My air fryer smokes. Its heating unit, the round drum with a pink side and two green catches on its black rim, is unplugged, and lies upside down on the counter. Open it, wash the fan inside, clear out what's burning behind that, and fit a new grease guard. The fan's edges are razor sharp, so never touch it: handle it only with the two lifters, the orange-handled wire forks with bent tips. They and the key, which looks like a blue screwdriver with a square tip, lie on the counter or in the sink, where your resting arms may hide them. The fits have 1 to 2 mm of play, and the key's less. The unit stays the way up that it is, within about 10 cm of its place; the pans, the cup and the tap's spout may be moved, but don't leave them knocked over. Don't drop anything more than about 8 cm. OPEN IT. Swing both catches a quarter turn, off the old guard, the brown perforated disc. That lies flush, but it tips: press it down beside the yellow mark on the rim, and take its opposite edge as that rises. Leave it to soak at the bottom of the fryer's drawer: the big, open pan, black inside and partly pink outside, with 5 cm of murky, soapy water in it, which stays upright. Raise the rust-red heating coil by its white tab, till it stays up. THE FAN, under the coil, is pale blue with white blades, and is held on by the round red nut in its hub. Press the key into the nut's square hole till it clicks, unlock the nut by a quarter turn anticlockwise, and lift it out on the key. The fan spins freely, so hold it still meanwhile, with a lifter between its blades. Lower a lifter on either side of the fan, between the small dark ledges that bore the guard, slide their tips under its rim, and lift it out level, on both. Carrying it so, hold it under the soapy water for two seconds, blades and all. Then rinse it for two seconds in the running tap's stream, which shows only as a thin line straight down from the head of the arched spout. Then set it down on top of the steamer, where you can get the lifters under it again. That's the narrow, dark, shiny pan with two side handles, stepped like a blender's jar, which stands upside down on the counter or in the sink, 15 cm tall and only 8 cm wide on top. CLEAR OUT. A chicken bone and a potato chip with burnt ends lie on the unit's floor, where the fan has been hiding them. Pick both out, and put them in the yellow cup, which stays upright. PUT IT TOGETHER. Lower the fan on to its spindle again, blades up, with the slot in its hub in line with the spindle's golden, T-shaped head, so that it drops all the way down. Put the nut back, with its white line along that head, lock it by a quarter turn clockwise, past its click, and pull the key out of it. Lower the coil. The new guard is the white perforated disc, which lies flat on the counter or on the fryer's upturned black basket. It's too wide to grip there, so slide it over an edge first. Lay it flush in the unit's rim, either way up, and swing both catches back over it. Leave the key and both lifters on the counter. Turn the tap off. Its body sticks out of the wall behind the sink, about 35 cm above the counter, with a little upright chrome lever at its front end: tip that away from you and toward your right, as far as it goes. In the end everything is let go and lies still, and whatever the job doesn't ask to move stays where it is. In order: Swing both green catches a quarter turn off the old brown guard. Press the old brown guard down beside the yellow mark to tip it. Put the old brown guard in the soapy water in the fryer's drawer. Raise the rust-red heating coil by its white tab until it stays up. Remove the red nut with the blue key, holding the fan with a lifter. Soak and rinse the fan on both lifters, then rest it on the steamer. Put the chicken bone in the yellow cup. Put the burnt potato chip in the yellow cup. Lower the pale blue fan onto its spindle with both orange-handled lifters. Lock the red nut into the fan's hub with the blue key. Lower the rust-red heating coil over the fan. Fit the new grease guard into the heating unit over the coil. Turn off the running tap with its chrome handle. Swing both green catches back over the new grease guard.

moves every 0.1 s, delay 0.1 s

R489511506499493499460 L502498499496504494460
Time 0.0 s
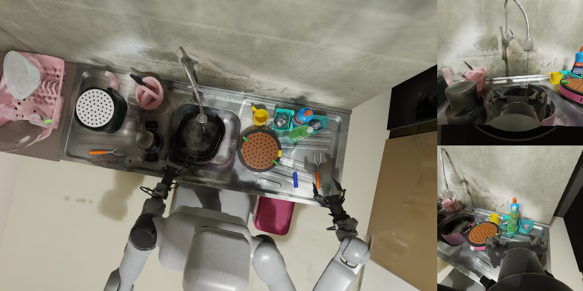C585 R613804240485557581598499518090e578772101 L451839275534524591594501465090e397790129

R478522512498485497460 L504495498492508488460
R464536520495478496460e539477520 L505490499487513482460e460493521
R456544524493476495460e551474531 L507488499484517478460e454496530
R448550527488477495460 L514486503482518477460
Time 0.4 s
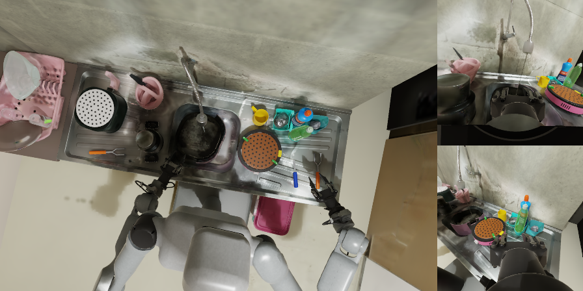C585 R604813246472561575592495539043e588767106 L454836273552528581585474454043e388789134

R446549529486479494464 L519487507480516476463
R446545529487479494480 L537485514478512479478
R445543527487478494495 L550487519475509483493
R457536522489482495500 L564487519478506489500e487546573
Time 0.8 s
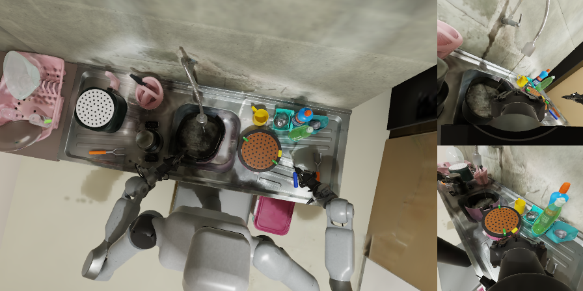C585 R585832257460575553578497563000e609761125 L466832276575531558561434456000e376798153

R466528518493485496500 L566491520481502495500e495545579
R483516509496492498500 L570497514483503502500
R493507503498497499500 L572499513485504506500
L573503510488506511500e535540606
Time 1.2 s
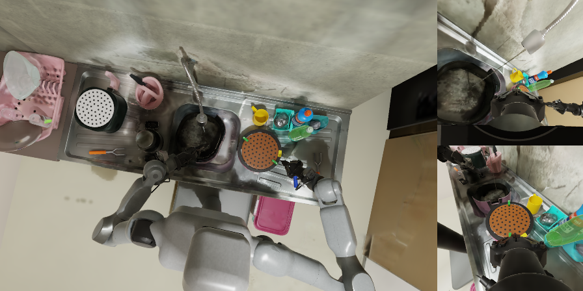C585 R574841263456580540567500574000e620758144 L491831284577545546559423477000e378817185

L572509508490509515500e541524615
L565517503491512521500
L562519501492514523500
Re501494501 L549516500495512520500e552487585
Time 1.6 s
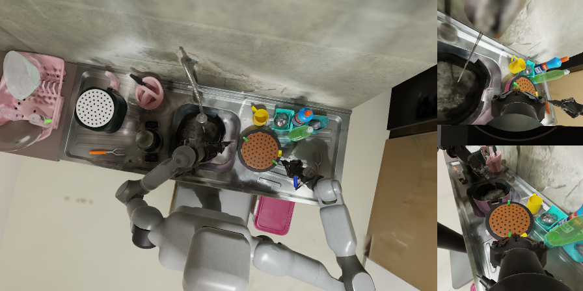C585 R574841263456581539567500574000e620758144 L517837285567569528574436480000e398828224

Re501494501 L535515501496509516500e535477568
L515511502498505510500
L506504501500502503500
L499502501
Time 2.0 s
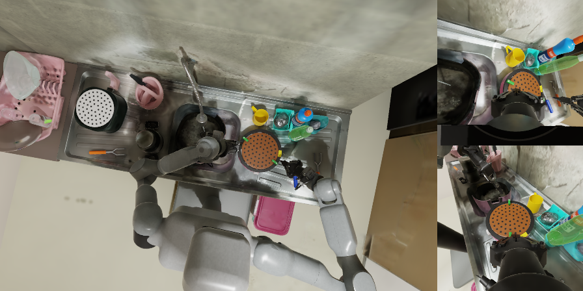C585 R574842263456581539567501574000e621757145 L530841285556581518582449474000e413824247

hold
hold
hold
hold
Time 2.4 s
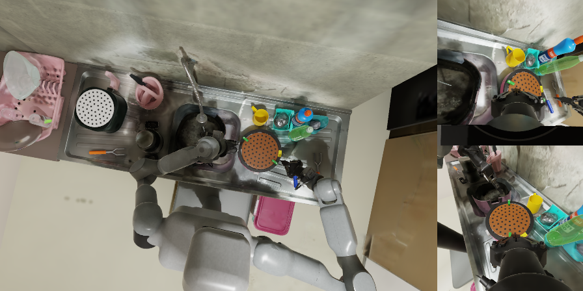C585 R574841263456581539567500574000e621756145 L529841285556581518582449474000e413824247

R494511504 L505512502
R489522509 L510523505
R488529504 L508530502e494494505
R492529501 L504529501e487489509
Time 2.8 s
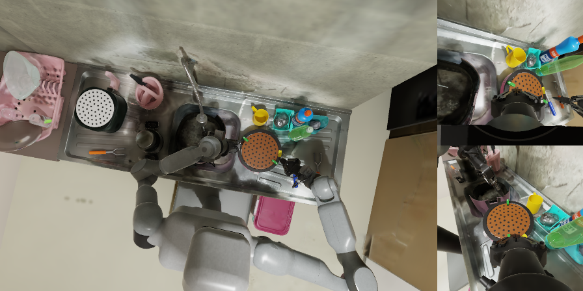C585 R573846266456581540567499574000e622756148 L532847286556581518582449474000e413824246

R495523496 L500522505
R495517493 L503516504
R493508493 L506507507e497487516
R490503492 L508503507e498482522
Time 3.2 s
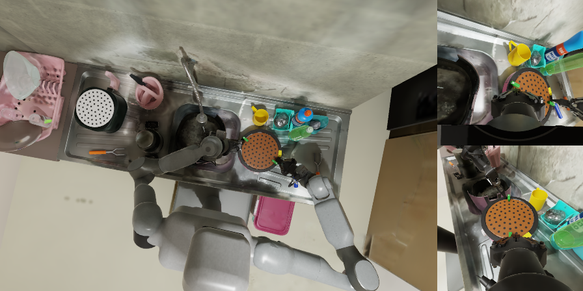C585 R571854265456581540567500574000e623756152 L534855287556581518582449474000e410822248

R489501491 L506499512
R490501488 L506500510
R493502486 L505500511e502488515
R495502485 L504500512e499484517
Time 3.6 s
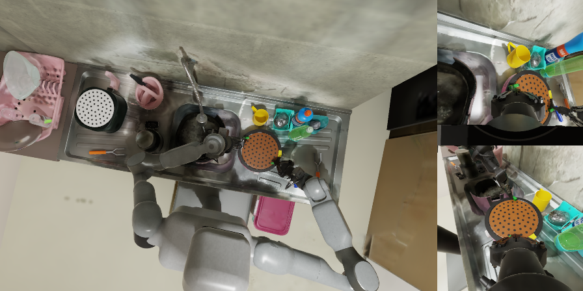C585 R567854263456581540567500575000e623756151 L536855290556581518582449474000e410817254

R498502486 L500500514
R500502486 L498500512
R501502491 L498500507
R500502494 L499500504e498493506
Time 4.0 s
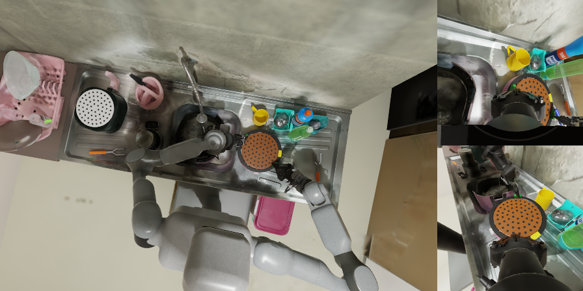C585 R566854259456581540567500575000e621755147 L537855294556581518582449473000e410813258

R499496498 L501494501e499491509
R497490501 L502488499
R496487504 L504485497
R496486505 L505486496
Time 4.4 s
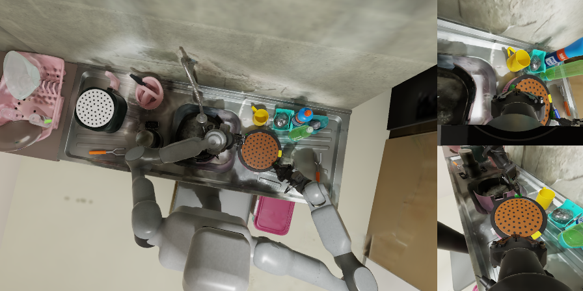C585 R566852259456581539567501574000e621755146 L537853294555581518583450474000e410811260

R497491502 L504490498e501492507
R499496501 L502494500e499493506
L500498500
hold
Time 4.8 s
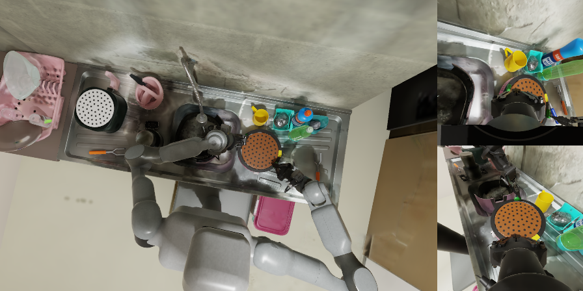C585 R565850260456581539567500575000e621756147 L538850293555581518582450474000e410809262

L501498500
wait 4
R493494511505497501500 L500500500499500500526
R487488522511493501500 L500500500499500500526
R485486536506483499500 L496496493499499492521
R484487544499476497500 L492491485498497484506
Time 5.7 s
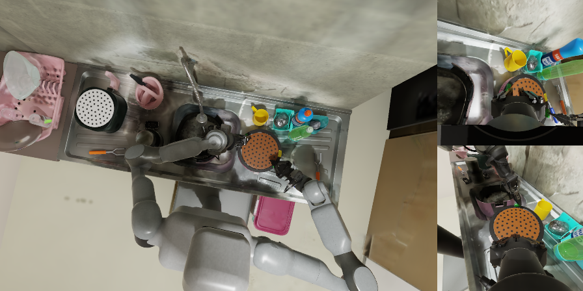C585 R562847264452577541561496579000e622756152 L538849293558580518581447474022e408809260

R489487553492471494500 L481490470494495476500e439507454
R491493547486469492500 L478485458492494470500e431504439
R498499544482473487500 L473491454491493470500
R501503538481475484500 L475493453490493470500
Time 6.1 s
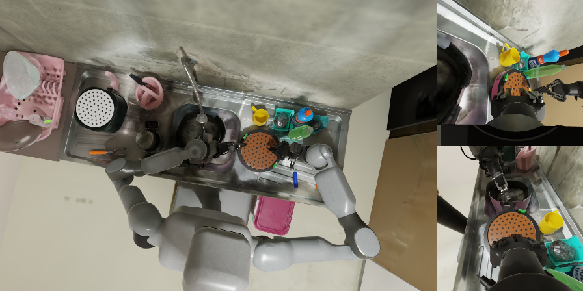C585 R560844279448585508526507596000e626755185 L532844282582555518558420485025e387811244

R509509518491496482500 L487501467493495479500
R518516499502516480500 L499508482496496487500
R522515475509526485500 L515508496498498493500
R520512470514528490500e510455445 L521514502
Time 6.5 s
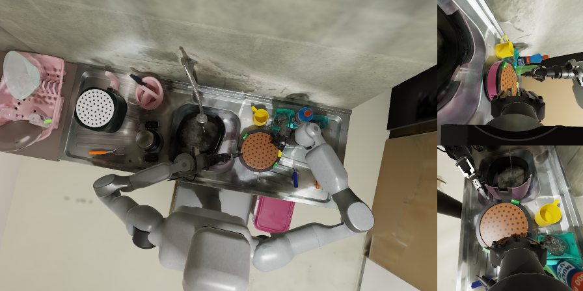C585 R565848284471596501533509594000e622749204 L529843271593532520533406495025e376812228

R516508470514526493500 L524510505e524522502
R522506473514528491500e494432467 L521509506e523519501
R523507476512525491500e495453473 L512506504
R520510477508520493500e497474479 L503504503
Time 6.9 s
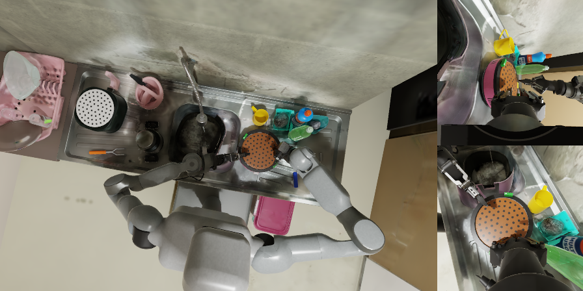C585 R569852278482596523558492581000e624738191 L537846272593531520533406496025e384819228

R510512484503509497500 L499502502
R502513496
R501514500e493487518
R502516499e491483523
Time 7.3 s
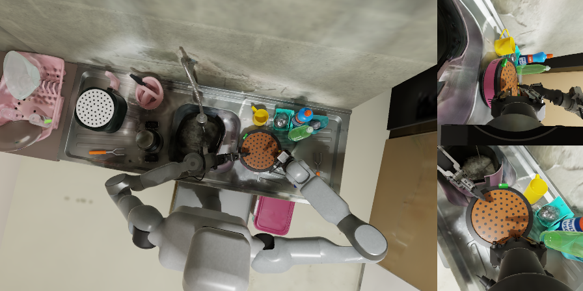C585 R572856273489595530568486572000e623732188 L538847272593531520533406496025e385819228

R504510497
R504507496 L499503500
R504506495 L499504500
R504506495 L499503500
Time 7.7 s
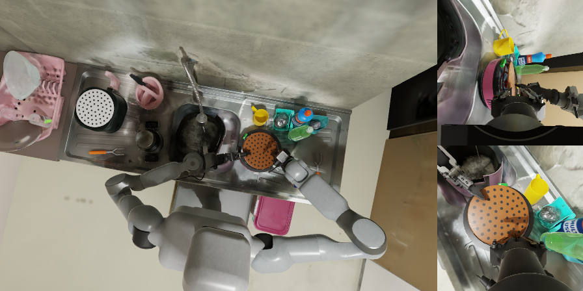C585 R572858274489595531567485572000e621728192 L538846272593531520532405496025e385819228

R503506495 L499503500
R503506495 L499503500
R504506495 L499503500
R504506495 L499503500
R503502495 L499504500
R503498495 L499504500
R503498495e492482508 L489499498
R501499498e489477513 L479493494
R503501499 L476490493
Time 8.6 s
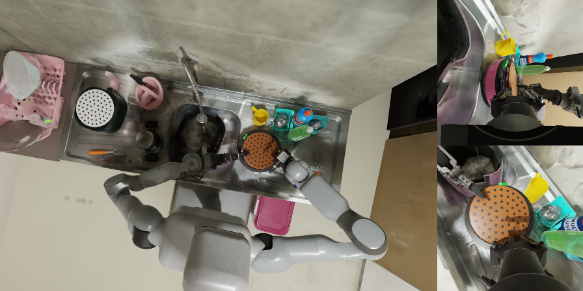C585 R572858273488595530568486572000e620725193 L535847272593532520534406496025e383818227

R503503499 L478489492
R502505499e489485515 L488492494
R501506499e487483519 L497496497
R504505498 L502497497
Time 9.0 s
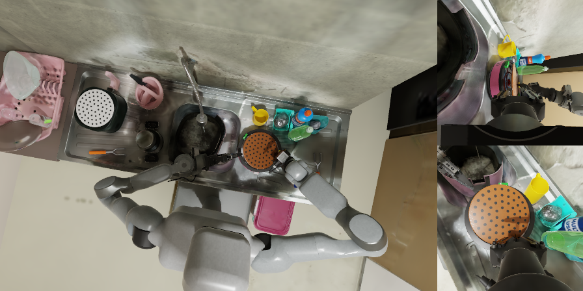C585 R572858273488595530568486572000e617721197 L527844271592532520534406496025e375812225

R503504500 L501497498
R502504499e494494508 L501497498
R502502499e495494507 L501497498
R502501499 L501498499
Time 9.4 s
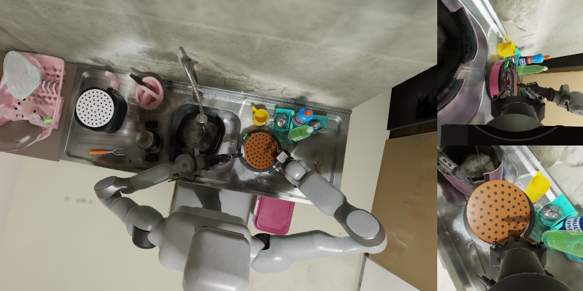C585 R572859273489595529568485572000e615718201 L528844271593532520533406496025e375812225

R502501499
R501501499
R501501500
hold
hold
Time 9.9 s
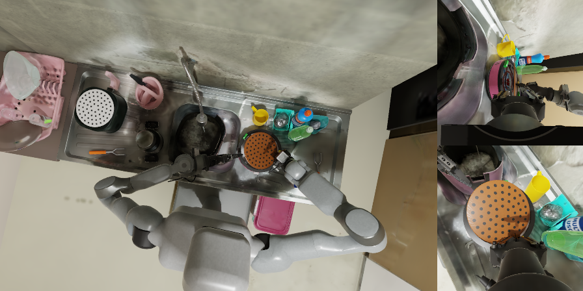C585 R573859273489595529567485572000e614717201 L528844270593532520533406496025e376813225

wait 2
L510504502
L520507504
L524510506
L522511507
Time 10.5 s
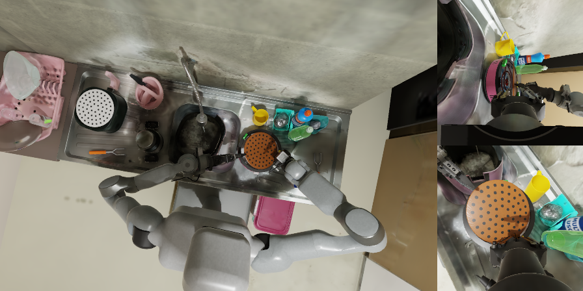C585 R573859273489595529567485572000e614717201 L533844271593531519532405496025e380816226

L512508506
L503504503
L499503502
L499502502
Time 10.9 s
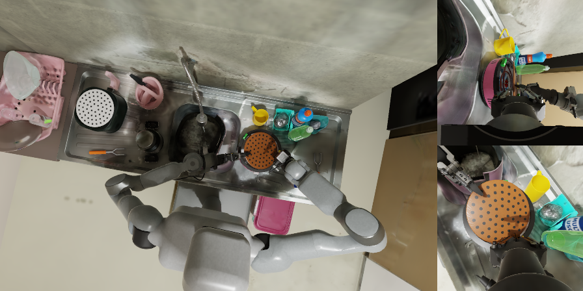C585 R573859273489595529567485572000e614717201 L538846272593531519532405496025e385819228

L499502502
L499502502
L499502501
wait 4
L500500500500500500475
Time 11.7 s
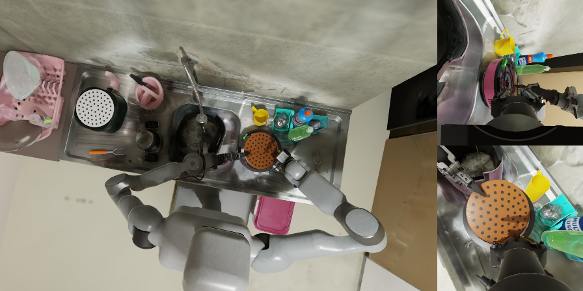C585 R573859273489595529567485572000e614717202 L537847272593531520533406496025e385819228

L500500500500500500475
L500500500500500500484
hold
hold
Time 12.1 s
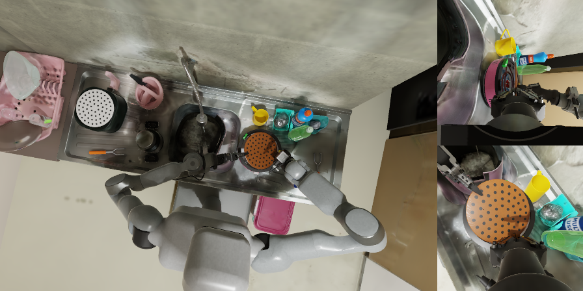C585 R573860273489595529567485572000e614717201 L537847272593532520533406496005e384819228

hold
R500488500 L496486499
R500476500 L492475498
R509462502 L487465501501498499496
R518455502e492471465 L485463504501495499496
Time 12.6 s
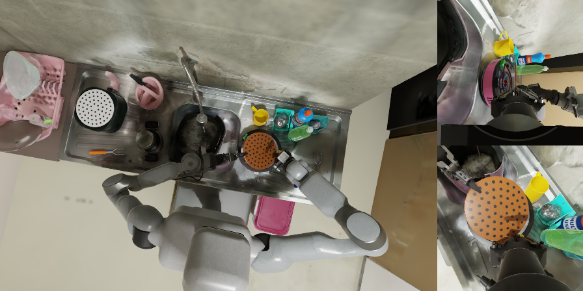C585 R573855271489596527568487573000e613713198 L535842272593532520534406496005e382817227

R509467500504495494500e487472481 L473471519501483498496
R495482498505489489500 L463479532500472497496
R467502489503481485500 L452489537497467495496e489504458
R452513488504477482500 L449488539494465492496e498510456
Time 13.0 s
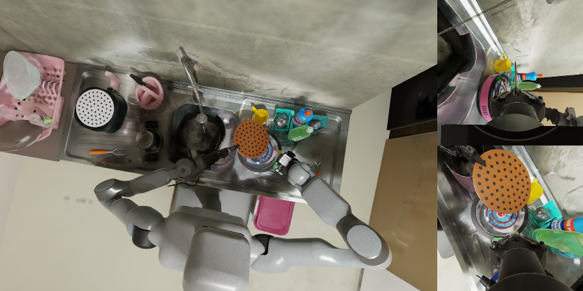C585 R575845271496595531559477578000e608705195 L522832283583529547530405506005e375814221

R442517478504474485500e463490566 L444494537489466489496
R444515470503475488500e457492565 L442495533486468487496
R459510472502480489500 L437505524482475488496
R466507477502484492500 L436509515481482489496e490491457
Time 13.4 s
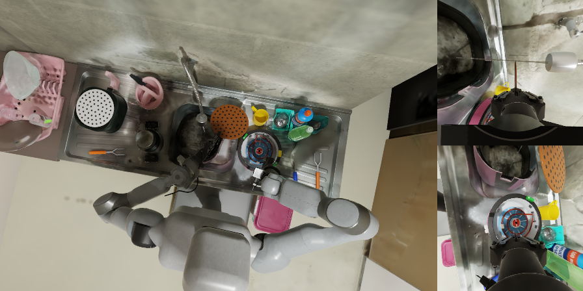C585 R556849265506592538526462589000e597702216 L499830298558530575507406532005e373815205

R481504487501491497500e469494527 L434517501485493500496e472467461
R491502493499496500500e469486517 L437523486489503507496
R502499501 L444529473496514517496
R501498503 L452532465501521523496
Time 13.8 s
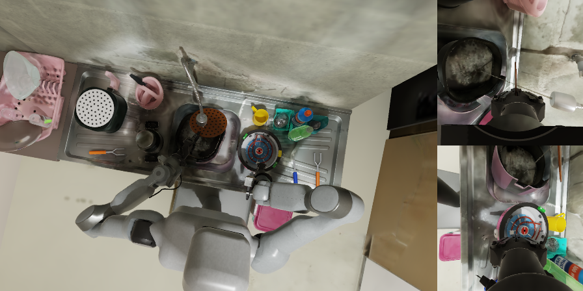C585 R549851260505592539515461591000e587700226 L474838297553545571507413550005e361800194

R500498502e481491506 L469537472502517519496
R500498502e478489507 L482541483502511513496e494483502
R502498502 L492543492500505506496e505516493
L497544497
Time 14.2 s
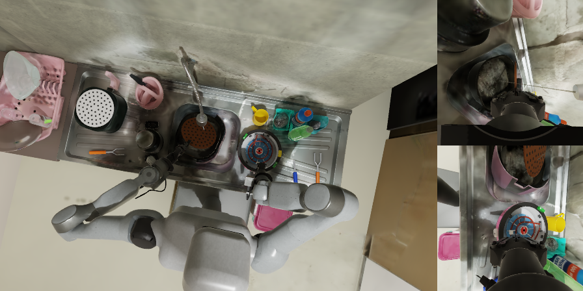C585 R550851260506592539514460591000e582698228 L463852288556555562536417542005e352780196

L501542502
Re488496504 L502542503
Re488496504 L501538504
L500533503
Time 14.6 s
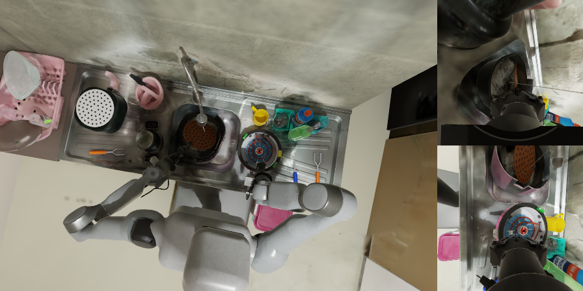C585 R549851260505592540514460590000e580697228 L464868289556556561537417542005e356792193

L500519502
L500508500e504507496
hold
hold
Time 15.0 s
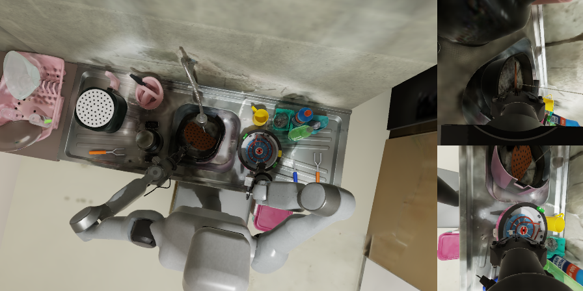C585 R550851260505592540514460590000e579696229 L464874289556556561537417542005e359797192

hold
hold
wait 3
R500500500500500500538 L500500500500500500514
R500500500500500500538 L500500500500500500510
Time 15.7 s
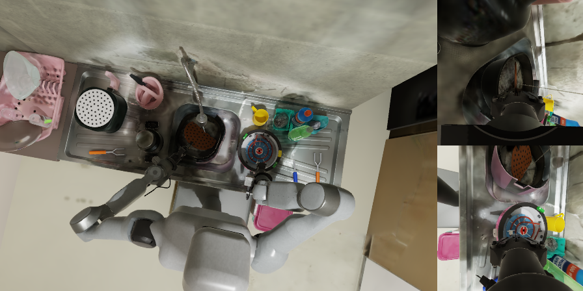C585 R550851260505592540514460590003e579696229 L464874289555556561537417542005e359797191

R500500500500500500531 L500500500500500500507
R500500500500500500512
hold
hold
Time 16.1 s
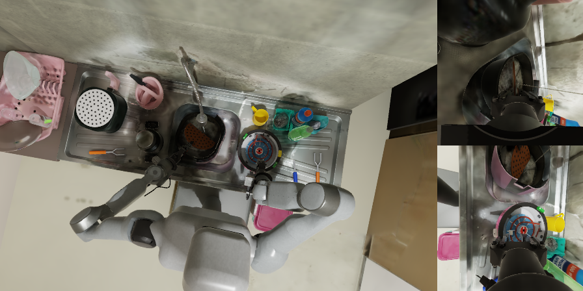C585 R550851260505592540514460590038e579697229 L464874289555556561537417542014e359797191

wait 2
R500510501 L493492492
R501520502 L485484484
R501524502 L483466480501500501500
R501521504 L485452481
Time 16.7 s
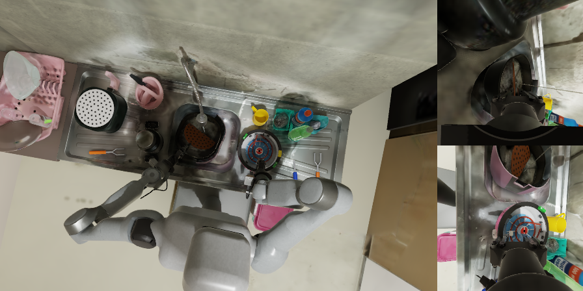C585 R550855261506591540514459590038e579700233 L460870286555556562537417542014e355789191

R501514506 L480460477513502501500
R500509507 L470475473525503503500e495464470
R499496505503500499500 L452497465527504510500e502474457
R499485503505500499500 L440501470528504516500
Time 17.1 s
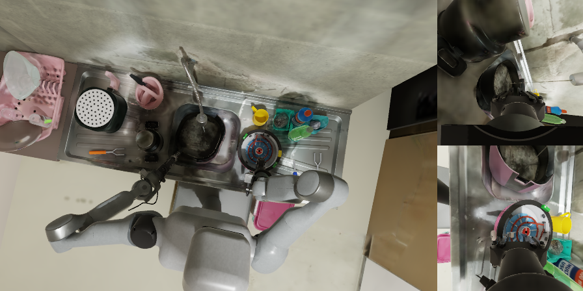C585 R551859264506591540515459590038e579704236 L450854277556540572541410518014e350768187

R499478503506499499500e505488486 L435503473524509521500
R499476505506500500500 L432503476519512524500
R500472508507500500500 L430500483515515527500
R501467511509500499500 L429500485513517529500e512473464
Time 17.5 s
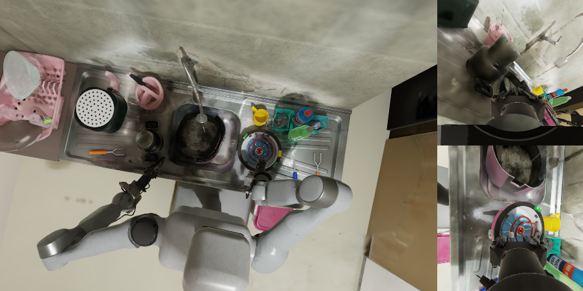C585 R550852264507588547514453587039e580700232 L426853267559530575564426480014e351756175

R502461520510500499500 L429499490511519529500e514482464
R503458526510500499500 L426499495509519528500
R504459535510500499500e492473470 L427498499507522528500
R504462538509500499500e491477474 L427499501505523528500e502502494
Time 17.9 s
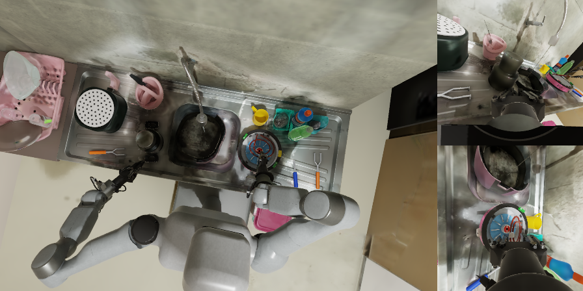C585 R551837272508582557513442581039e580692222 L400853262565544562576459449014e354748166

R506468544507500498500 L428499505504525527500e499513500
R506472547505500499500 L426497512504524525500
R506478550503500499500 L428499517503526524500
R506482551 L430500516501527522500e487518538
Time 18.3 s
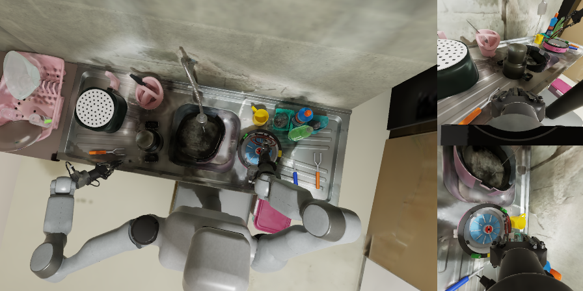C585 R554827287509578562512437577039e577685215 L372853263564566539560489421014e353750171

R506490549 L430501519500528520500e487522547
R506496546e504510513 L431500526500528518500
R505502536e507512514 L436503527499527516500
R503503529 L439505524499525514500
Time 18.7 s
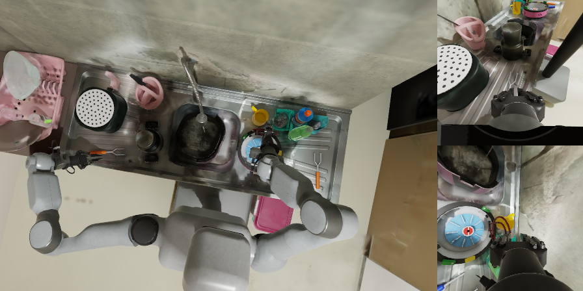C585 R556823305510577563511436576039e575686217 L347854270555583512522500403014e348755191

R501496509 L460514515499515509500
R499489494 L481522507499506505500
R497485488 L494517498
R499486489 L498506498
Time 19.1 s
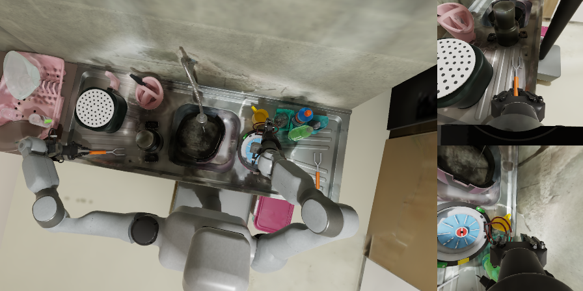C585 R556821308510577563512436576039e576686217 L334860276547588502503501400014e348756209

R500492494
R501497498
hold
hold
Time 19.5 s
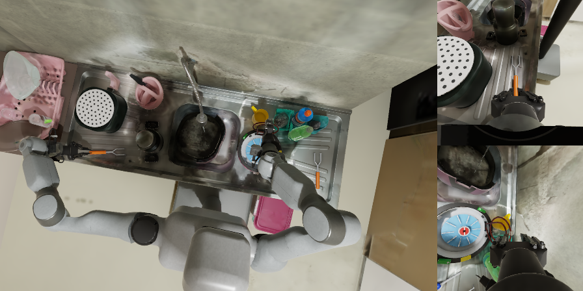C585 R556818306510577564512436576039e577684213 L333861275547588501503500400014e348756210

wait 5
R499504493503503507500 L506508500500500500520
R498508485506506514500 L512517499500500500520
R499516472508510524500 L514520497499501500515
R498520466510513529500 L512518497
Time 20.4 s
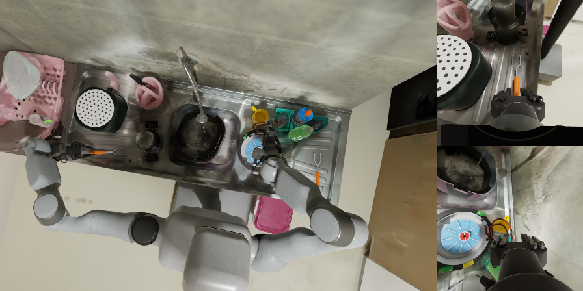C585 R556819303503572569524432570039e585689210 L336865276547588502503501400031e348756211

R500524461510515533500 L509516498
R499526460510515534500e575574468 L508514497
R503527461510516534500e570584460 L504508498
R502527462510517536500 L502503498
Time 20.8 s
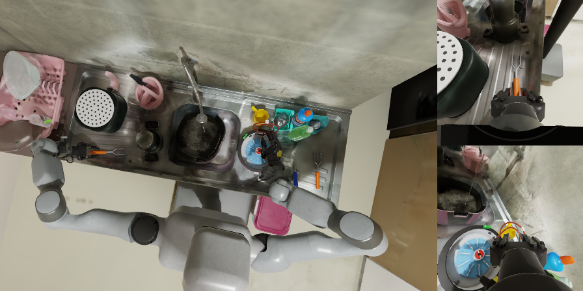C585 R554824291488555582562440550039e610710200 L339870276547588502502501400033e349756213

R505528465508517536500
R508529467507517535500
R516527476506519533500e519585433
R521527480505521533500e508563471
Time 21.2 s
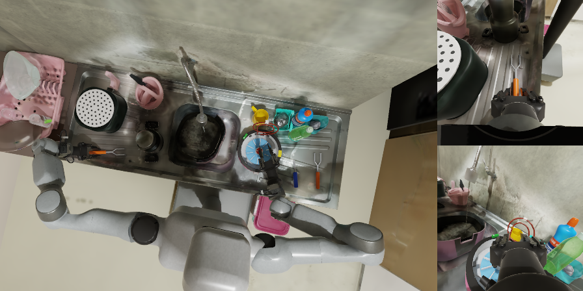C585 R554831280483534592592473527039e625740185 L340871275547588501502500400033e349756213

R540524493499524526500
R548528500491523521500
R551521490489514507500e486525398
R555510477490507497500e465534349
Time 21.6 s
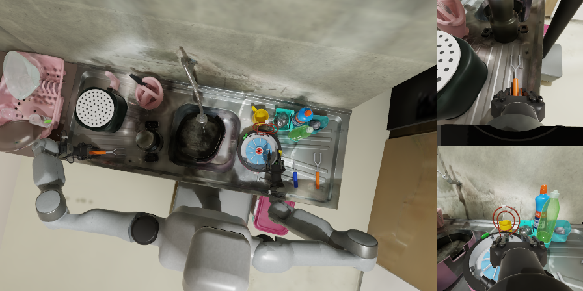C585 R567841277499536593600504500039e625754170 L340871275547588501502500400033e349756213

R565511456492508496500e447521350
R561513441494506496500
R554518432495505498500
R541520432495501499500
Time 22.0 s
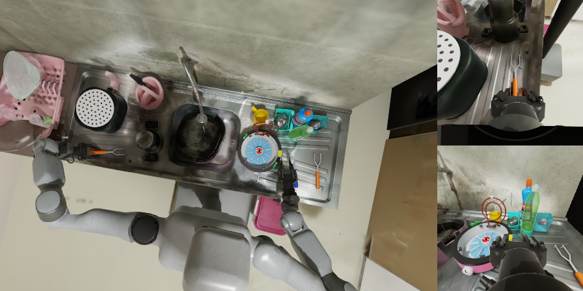C585 R584845262502544590600500498039e609758125 L340871275547588501502500400033e349756213

R537521431496500499500
R534521431496499499500
R530523435496499500500
R528522440496498500500e477485483
